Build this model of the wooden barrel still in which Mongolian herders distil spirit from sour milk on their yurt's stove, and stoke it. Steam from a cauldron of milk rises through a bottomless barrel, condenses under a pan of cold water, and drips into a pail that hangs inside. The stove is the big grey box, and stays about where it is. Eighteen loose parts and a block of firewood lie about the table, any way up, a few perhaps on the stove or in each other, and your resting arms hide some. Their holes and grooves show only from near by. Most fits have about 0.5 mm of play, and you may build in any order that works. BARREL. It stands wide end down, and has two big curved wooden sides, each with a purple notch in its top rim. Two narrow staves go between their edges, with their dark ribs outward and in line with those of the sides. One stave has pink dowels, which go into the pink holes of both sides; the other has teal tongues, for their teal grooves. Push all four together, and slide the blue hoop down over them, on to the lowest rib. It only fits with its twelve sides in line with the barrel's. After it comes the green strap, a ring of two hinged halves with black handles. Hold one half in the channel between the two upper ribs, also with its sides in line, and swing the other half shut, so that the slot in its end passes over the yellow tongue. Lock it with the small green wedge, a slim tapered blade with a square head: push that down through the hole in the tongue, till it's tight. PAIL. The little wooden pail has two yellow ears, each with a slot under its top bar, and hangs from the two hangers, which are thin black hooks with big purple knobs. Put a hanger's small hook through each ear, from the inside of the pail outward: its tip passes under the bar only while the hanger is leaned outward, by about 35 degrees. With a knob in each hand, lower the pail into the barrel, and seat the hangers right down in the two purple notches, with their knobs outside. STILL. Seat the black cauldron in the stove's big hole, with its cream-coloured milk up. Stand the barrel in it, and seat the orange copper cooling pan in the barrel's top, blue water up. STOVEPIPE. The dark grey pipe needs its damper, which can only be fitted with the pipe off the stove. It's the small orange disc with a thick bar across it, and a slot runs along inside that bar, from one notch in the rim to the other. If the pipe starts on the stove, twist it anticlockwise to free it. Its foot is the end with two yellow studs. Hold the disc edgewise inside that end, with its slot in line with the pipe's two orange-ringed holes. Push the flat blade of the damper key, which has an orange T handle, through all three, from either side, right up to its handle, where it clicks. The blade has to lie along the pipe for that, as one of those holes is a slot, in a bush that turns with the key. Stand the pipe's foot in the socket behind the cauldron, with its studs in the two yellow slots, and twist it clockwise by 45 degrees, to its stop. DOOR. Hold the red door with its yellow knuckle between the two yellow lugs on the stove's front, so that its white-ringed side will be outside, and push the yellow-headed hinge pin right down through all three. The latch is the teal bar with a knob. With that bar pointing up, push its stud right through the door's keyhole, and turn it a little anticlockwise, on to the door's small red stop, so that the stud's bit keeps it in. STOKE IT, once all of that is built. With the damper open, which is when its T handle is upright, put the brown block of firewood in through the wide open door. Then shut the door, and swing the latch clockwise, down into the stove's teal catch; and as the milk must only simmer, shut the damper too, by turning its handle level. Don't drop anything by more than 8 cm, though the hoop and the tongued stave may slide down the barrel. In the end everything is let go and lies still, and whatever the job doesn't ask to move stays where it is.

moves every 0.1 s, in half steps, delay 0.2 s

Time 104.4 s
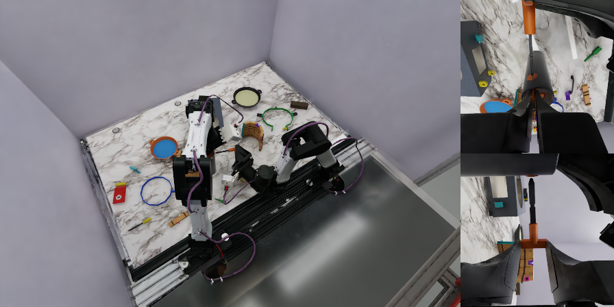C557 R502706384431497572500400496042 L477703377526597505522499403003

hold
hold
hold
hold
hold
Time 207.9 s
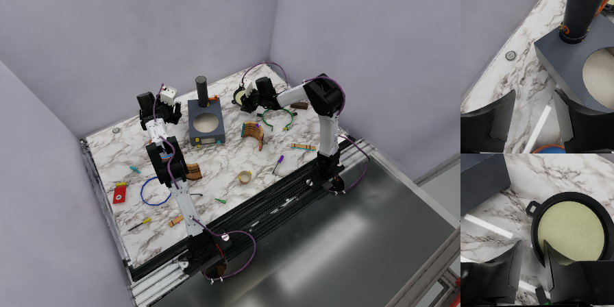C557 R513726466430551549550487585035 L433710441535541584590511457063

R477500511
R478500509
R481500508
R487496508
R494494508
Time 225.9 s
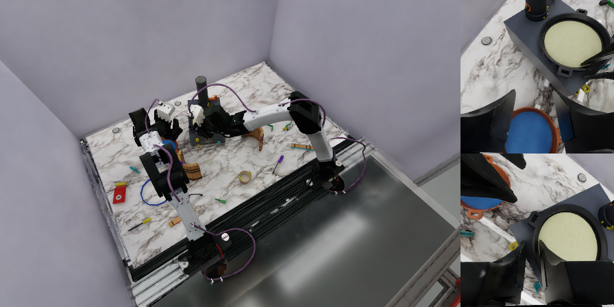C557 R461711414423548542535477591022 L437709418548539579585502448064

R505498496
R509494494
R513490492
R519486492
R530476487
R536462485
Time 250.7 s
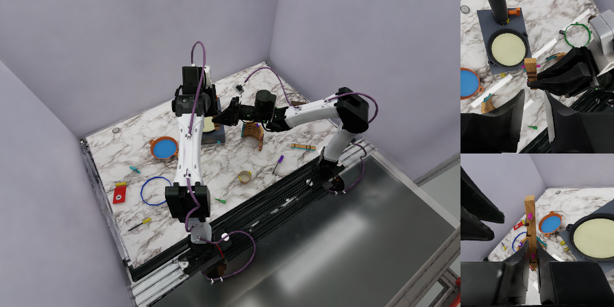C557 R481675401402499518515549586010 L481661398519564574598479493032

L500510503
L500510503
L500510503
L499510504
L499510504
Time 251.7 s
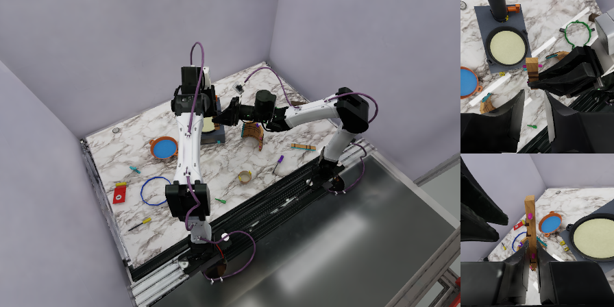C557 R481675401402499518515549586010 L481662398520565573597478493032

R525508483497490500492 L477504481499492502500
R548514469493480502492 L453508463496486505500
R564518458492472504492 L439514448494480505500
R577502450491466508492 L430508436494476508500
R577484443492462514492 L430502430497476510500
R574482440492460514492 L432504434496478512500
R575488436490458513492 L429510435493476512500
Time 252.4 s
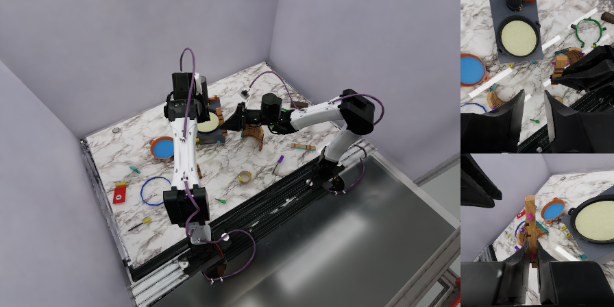C557 R490681397400503508508552585010 L472665392512568572598479503032

R579494434490458510492 L427514434492476511500
R578500436491458508492 L430518436490478513500
R580500432492458507492 L467514451500492503500
R583500432492456507492 L505508469509504494500
R579504434492458504492 L532506484516512489500
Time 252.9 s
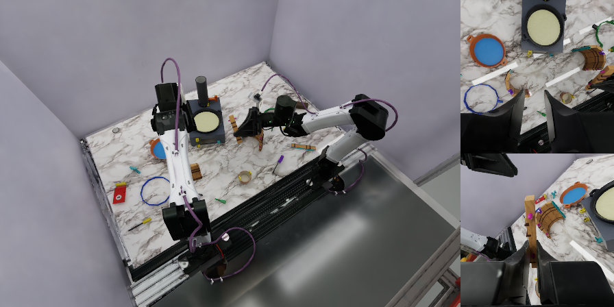C557 R503682389401498487488557581010 L459667382499571570596482520032

R583508435493456502492 L546496499525518483500
R584510433493456500492 L550490507530520480500
R582512436493458500492 L548488509530518480500
R560508450496468499492 L554486511532522474500
R538504466497478500492 L562486511534524471500
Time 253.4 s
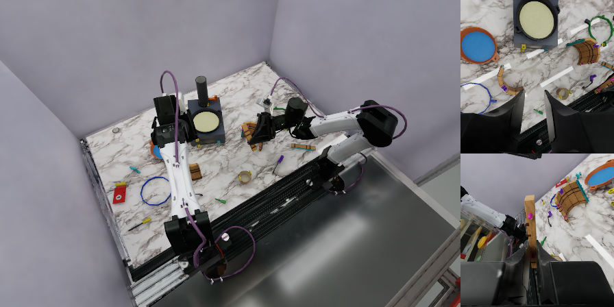C557 R517684379406496466471561574010 L464671377509567573596473513032

R520502480498488499492 L570486510537528467500
R514504488498494499492 L576484509537532467500
R512504491 L577478510537536467500
R510506493 L580478510537538467500
R509506494 L582480506535540466500
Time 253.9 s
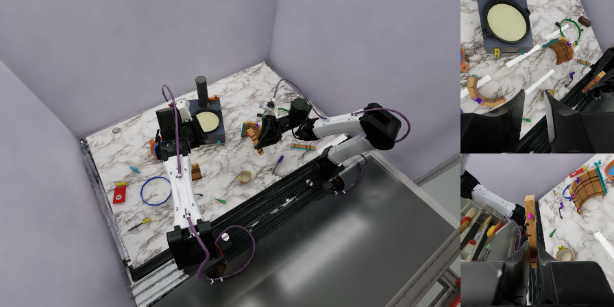C557 R521684375410495456462561570010 L474673377530553579590456496032

R507506498 L585482503534542468500
R502504501 L586478502533544469500
L588474498533548472500
L588476496530550473500
L586484494527550473500
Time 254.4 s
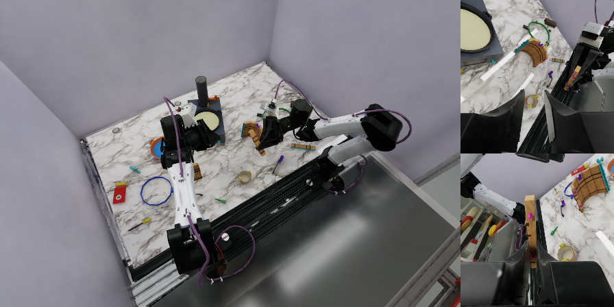C557 R523685374411495455462562569010 L486674378554534577576441472032

L581492495522548477500
L573496492520544480500
L563492492519540484500
L544492491516528489500
L537494490512524491500
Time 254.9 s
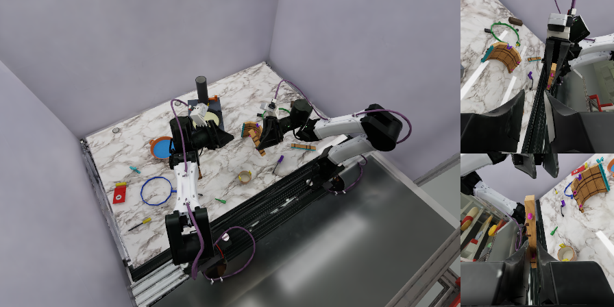C557 R523685374411495455462562569010 L499673379576516563557436448032

L533498489509520494500
L533504489506520495500
L534508491504520495500
L532510491504520495500
L532510491504520495500
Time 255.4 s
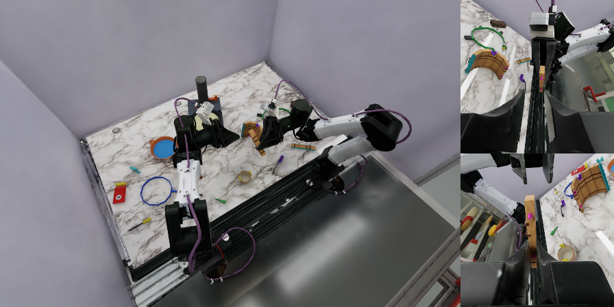C557 R523685374411495455462562569010 L504672378584508554547438437032

L527508490504516495500
L523508489502512497500
L516506489501508498500
L513508490
L512510491
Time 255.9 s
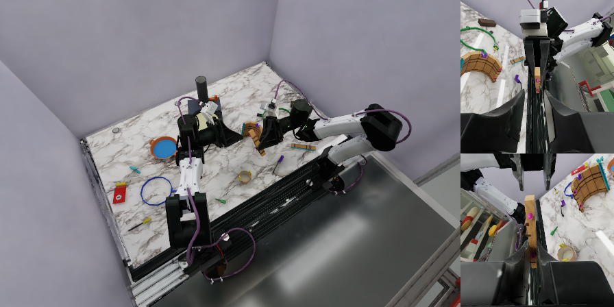C557 R523685374411495455462562569010 L507672378588505548540438432032

L510510493
L509510494
L505508496
L501504498
hold
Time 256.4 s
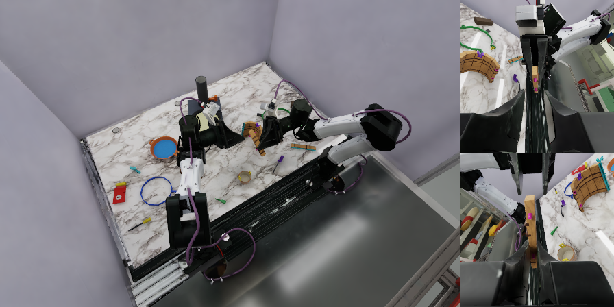C557 R523685374411495455462562569010 L508673377589505546539438432032

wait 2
L505502504
L511502506
L512502507
L514500511
L512498514503498500500
L511498516
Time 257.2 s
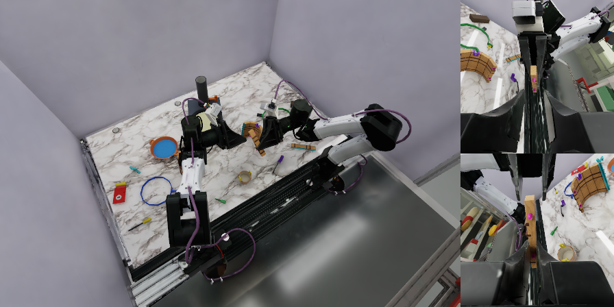C557 R523685374411495455462562569010 L510674377590505544537437431032

L505496514
L500494513503494500500
L497492510503494500500
L497492510503494500500
L498494509
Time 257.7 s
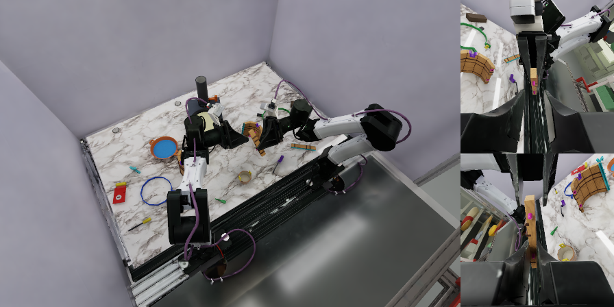C557 R523685374411495455462562569010 L512674377590505542536437431032

L498496509
L497496508
L498496506
L498498503
hold
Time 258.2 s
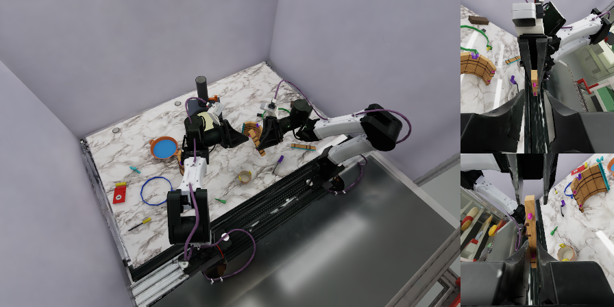C557 R523685374411495455462562569010 L512674378590504544537437431032

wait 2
L508498503
L512498507
L520498510
L522498514
L521494515
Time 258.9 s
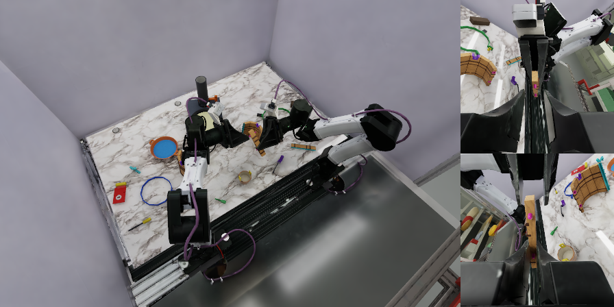C557 R523685374411495455462562569010 L513674379589504545537438431032

L518490516
L514484515
L514480515507500500500
L515480516507500500500
L514480515507500500500
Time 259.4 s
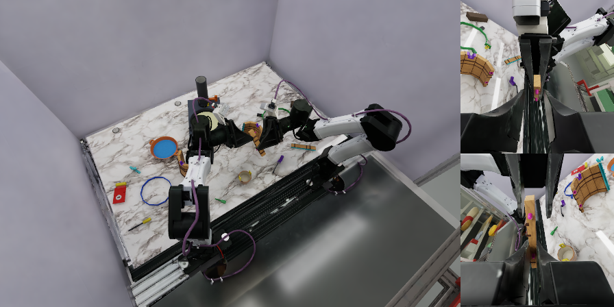C557 R523685374411495455462562569010 L517676380590505544537436433032

L510482513506500499500
L504480511507498500500
L503480510507500500500
L502480507507500500500
L502480507507500500500
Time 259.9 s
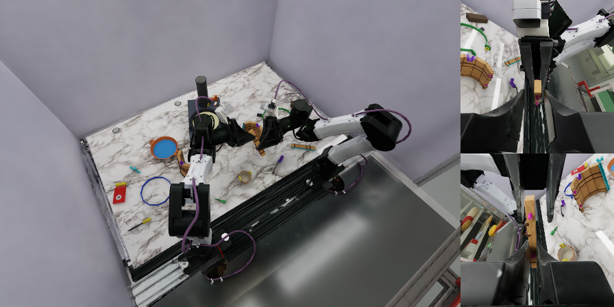C557 R523685374411495455462562569010 L519676381589506544537436433032

L502482504
L500490503
L500496500
hold
hold
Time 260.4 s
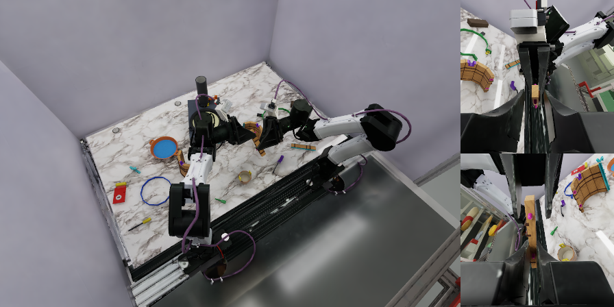C557 R523685374411495455462562569010 L519674382589504545537438431032

L500498500500500500468
L500498500500500500468
L500498500500500500479
L500498500500500500491
L500498500500500500491
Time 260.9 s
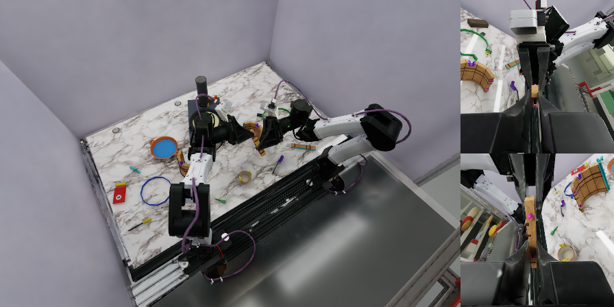C557 R523685374411495455462562569010 L519674382589504545537438431009

L500498500500500500491
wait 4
R500500500500500500516
R500500500500500500516
R500498500500500500514
L500504497
L500506497
L500506497
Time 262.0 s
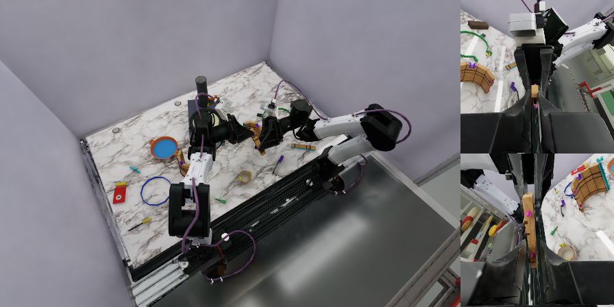C557 R523685374411495455462562569024 L519673383589504545537438431010

L500506497
R508500503 L500506497
R515500506 L500506497
R522500511 L500506497
R529500511 L500506497
R534504508 L500506497
R536508505 L500506497
R536512502495496496500 L500506497
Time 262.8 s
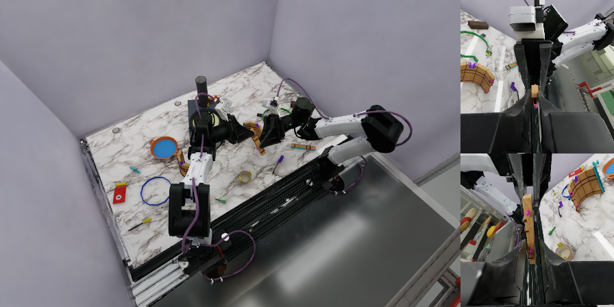C557 R525684377410495457463561570024 L519673383589504545537438431010

R534516498495494496500 L500506497
R531518495495494496500 L500506497
R529516494497496498500 L501504498
R528514496
R528512496
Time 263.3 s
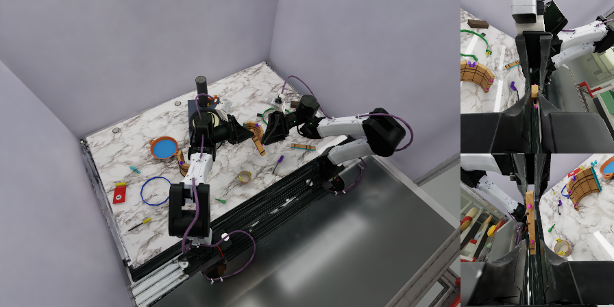C557 R529684380410495456463561570024 L519674382589504545537438431010

R522510494
R516512492
R512512491
R509514492
R509514492
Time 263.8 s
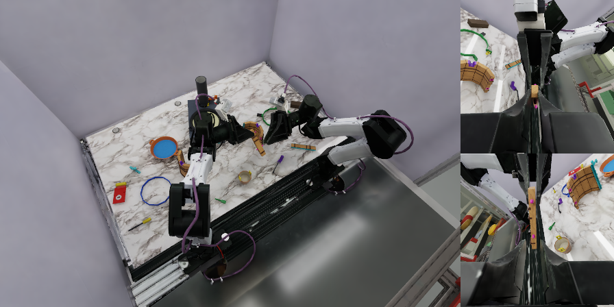C557 R532683380411495456462561570024 L519674382589504545537438431010

R508514493
R506512495
R505504496
hold
hold
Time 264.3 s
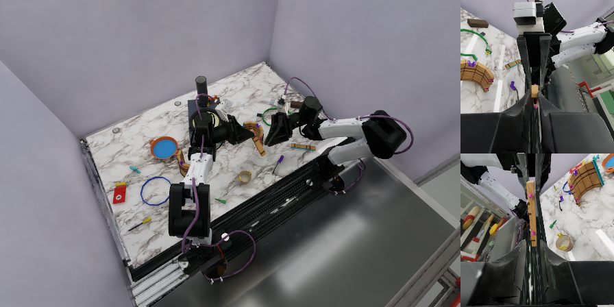C557 R532685379411495455462562569024 L519674382589504545537438431010

hold
hold
hold
R495476516497508498500 L506520509505496506491
R492450531498514496500 L511540518513490512491
R487426545496522495500 L515558526518486519491
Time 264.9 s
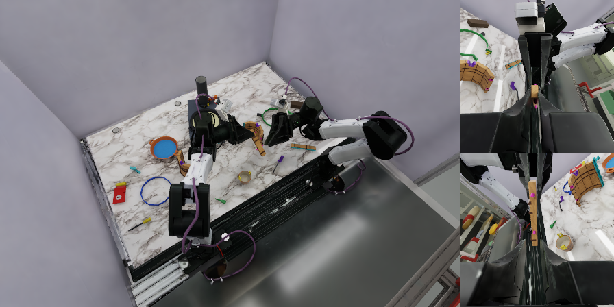C557 R533685379411495455462562569024 L519674382589504545538438431010

R480410557498528493500 L514572535522482524491
R476420567496534489500 L511574546527480527491
R476440569492536484500 L509572549529480529491
R475466581493540480500 L510578550531480533491
R474482588495546476500 L512582554534480538491
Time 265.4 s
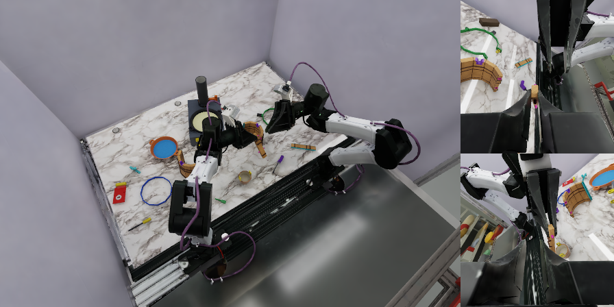C557 R531670386406495465470561573024 L523684385585510551548447430010

R479496572497536480500 L507562545529484531491
R480524575498538479500 L505562546529484534491
R479544579499540477500 L503562550530484537491
R480540570503534480500 L505552544529486531491
R483544570507532480500 L507556540526488532491
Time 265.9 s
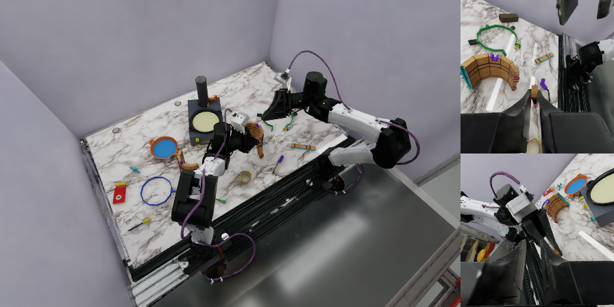C557 R528668397401504485492566575024 L526697390578519560563465430010

R483548567510530483500 L503550540526488532491
R483554570513530482500 L503548542526490532491
R488552556506528472509 L502536534521492525491
R496546542501526461509 L497518528517494518491
R501538528497524453507 L495498524516496509491
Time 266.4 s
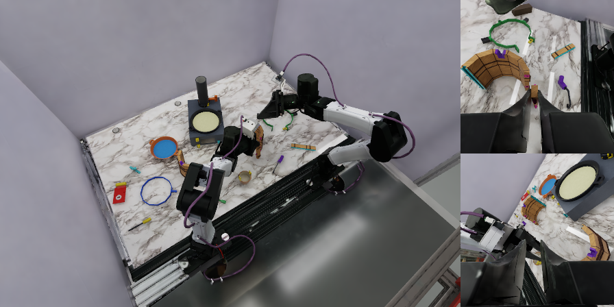C557 R525679409402517503514567573025 L529708395570527566571484431010

R503528520498520449500 L497492520514498505491
R506534515499516444500 L500490517512500501491
R512544514498514439500 L501490516512502501491
R514546511498512436500 L502492514510502500491
R516544509500510436500 L502494511507502500491
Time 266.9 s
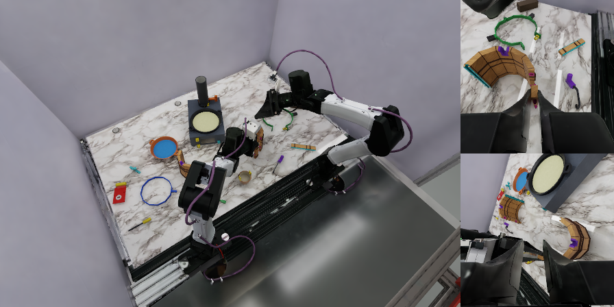C557 R525685414410541515540562568033 L528710396567529569573491432010

R520542507503506435500 L501494508
R522538507504502434500 L501492506
R524536508506500435500 L502492504
R525532506508498436500 L502492504
R526532505510494436500 L502494501
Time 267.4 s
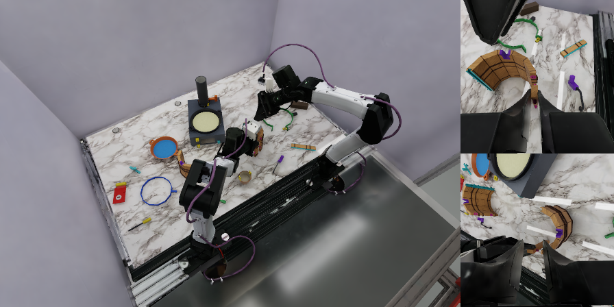C557 R526692416431570518563545564033 L528710397567527569573494432010

R526528505510492436500 L502496501
R523518502509492452500
R525516503509492454500
R526512502511490456500
R518506503511488458500
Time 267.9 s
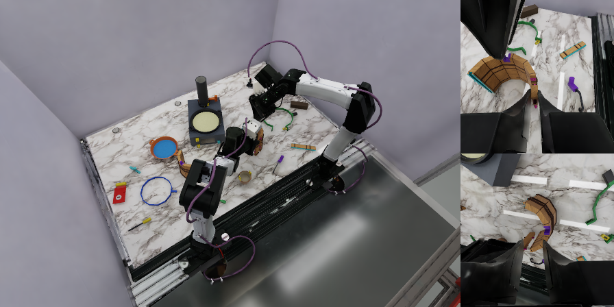C557 R527698417456588518572522565033 L529709398568526569572494431010

R515510504512486457500
R520512503512486454500
R519508504511486456500
R518502503509488467500
R519496502507492478500
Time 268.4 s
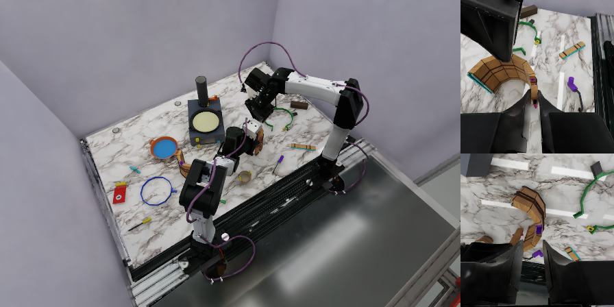C557 R528702417475595520572504569033 L529709398568526569572494431010

R517492500506494485500
R513488500506494489500
R507488500506494492500
R506488499505494494500
R503490500504494495500
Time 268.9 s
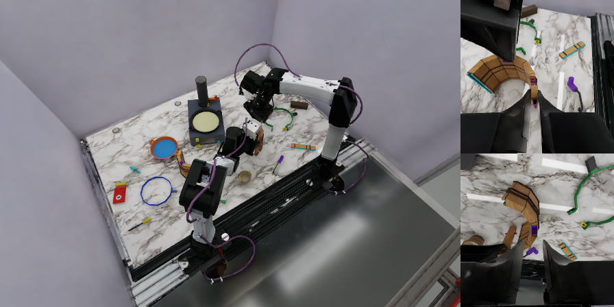C557 R530703418484596521571497570033 L529709398568526569572494431010

R501494498502496497500
hold
hold
hold
hold
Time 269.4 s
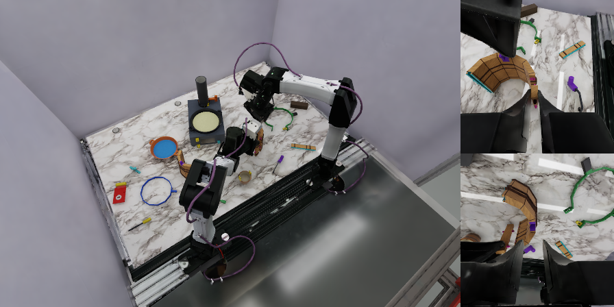C557 R531701418485596522569494572033 L529709398568526568572494431010

hold
R494506501
R492508501
R489516504
R490522507
R489528512
R490534513
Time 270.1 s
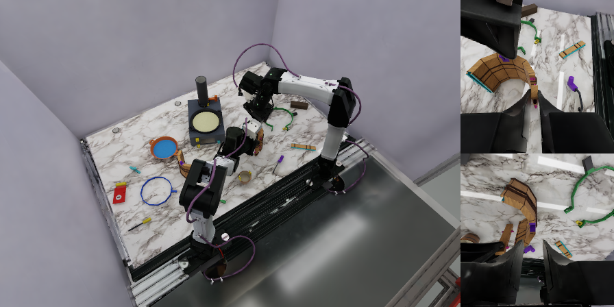C557 R531703418487597522569493572033 L529709398568526568572494431010

R494538511
R498538509
R498536509
R497532510
R500532510
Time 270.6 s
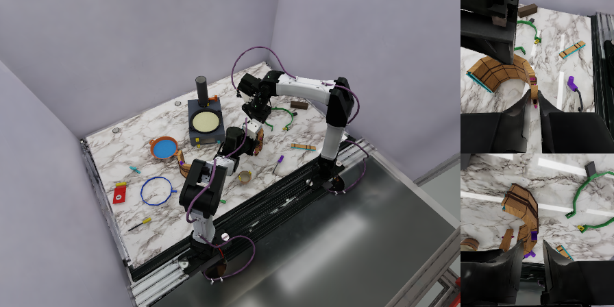C557 R529706419486596522568493573033 L529709398568526568572494431010

R500534510
R500534507
R501534508
R502528507
R504524505
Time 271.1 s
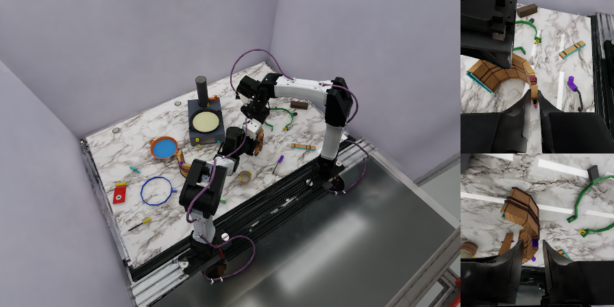C557 R528709419485596523568493573033 L529709398568526568572494431010

R504518505
R505518504
R506518505
R508518503
R508516503
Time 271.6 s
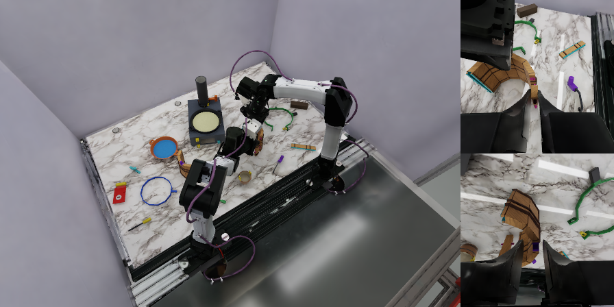C557 R528710420485596523568493573033 L529709398568526568572494431010

R502508504
hold
hold
hold
hold
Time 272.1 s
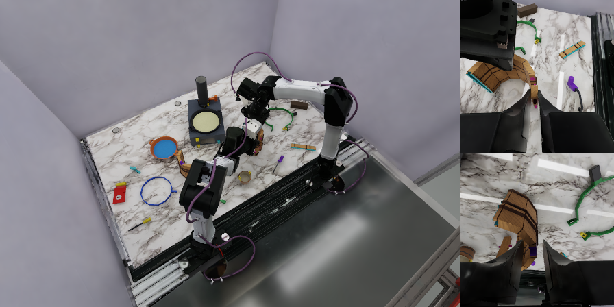C557 R529712420486596523569493572033 L529709398568526568572494431010

R500500497498500499468
R500500497500500500468
R501500498500500500479
R501500498500500500489
R501498498500500500489
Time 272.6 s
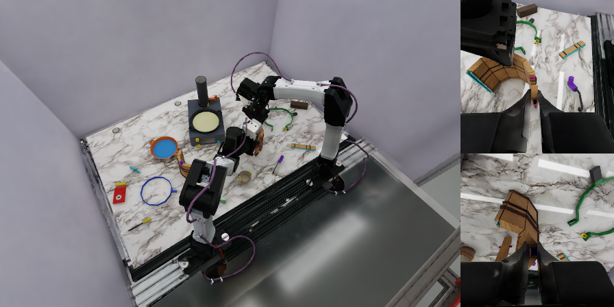C557 R528712420485596523568493573012 L529709398568526568572494431010

R501500498500500500489
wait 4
L501502506
L504504511497500500491
L505504516
L504504515
L502506507
L500508500
L498506499
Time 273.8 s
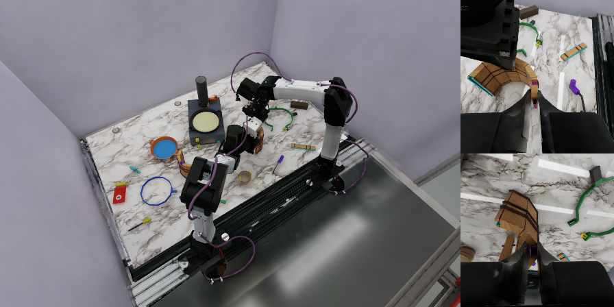C557 R528712420485596523568493573012 L529709400568526568572494431010

L498504499
L498504499
hold
hold
hold
hold
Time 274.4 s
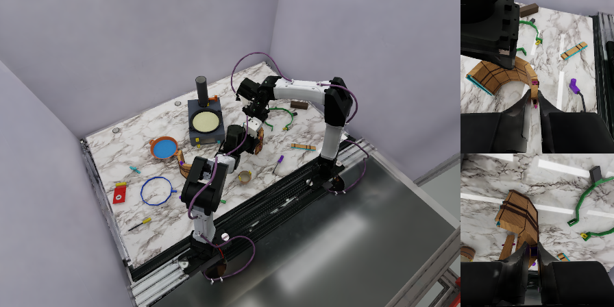C557 R528712420485596523568493573012 L529710400568527568572493431010

hold
L502500501
hold
L503500502
L505502504
L506500505
L508500503
L506500502
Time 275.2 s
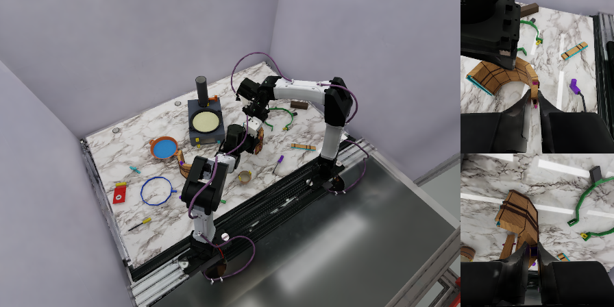C557 R528712420485596523568493573012 L530710400568527568572493431010

L506500502
L508500503
L510500503
L510498503
L509498504
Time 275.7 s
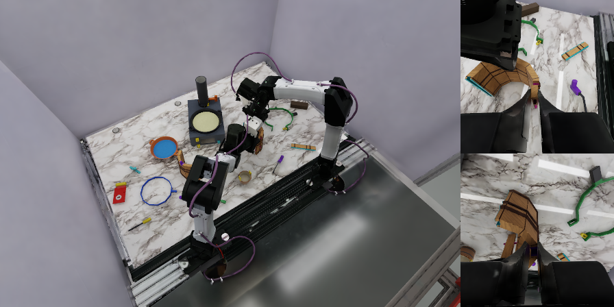C557 R528712420485596523568493573012 L530710401568527568572493431010

L506498505
L505498506
L505498506
L506498505
L506498505
L505498504
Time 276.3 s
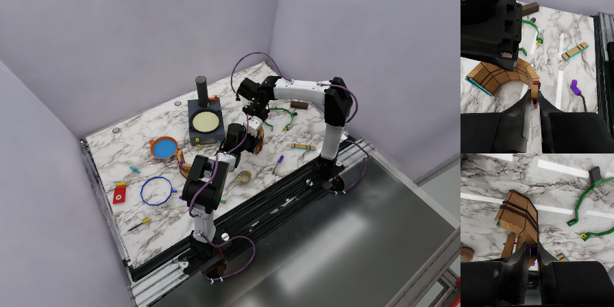C557 R529712421485596523568493573012 L530710401568528568572492431010

L504498501
L504498501
L504498501
L504498501
hold
hold
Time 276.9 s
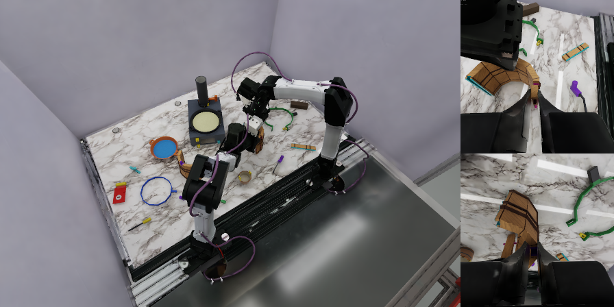C557 R529712421486596523569493572012 L530710402568528568572492431010

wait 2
L500498497
L498498496
L499498494
L498498493
L496498492
L494498491
L494498491
L497496490
L497496490
L498496489
L497498490
L497498490
L497498490
L496500492
L496500492
L495498494
L495496494
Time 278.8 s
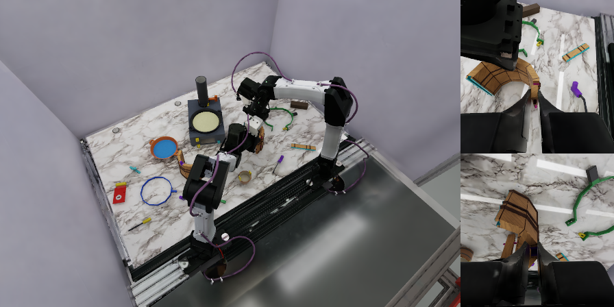C557 R529712421486596524569492572012 L530710402567527569573492432010

L495496494
L495496496
L497496498
L497498498
L498498499
hold
L500498500
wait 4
L496498495
L494498491502502501491
L493498490
L491498486
L487498480
L487498480
L489498482
